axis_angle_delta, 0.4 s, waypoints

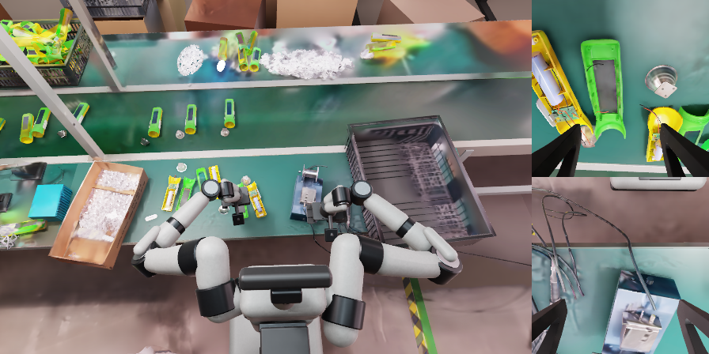R 300 -177 183, -1 0 -100, -2 100 0, 89. L 417 154 107, 20 5 -98, -16 99 2, 62. Camera -135 36 1303, 48 0 -87, -2 -100 -1

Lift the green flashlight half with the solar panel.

right gripper: 8.9
left position: 3.2 -1.2 -3.6; rotation: 0.04 -0.91 0.40 3.9; gripper: 5.6
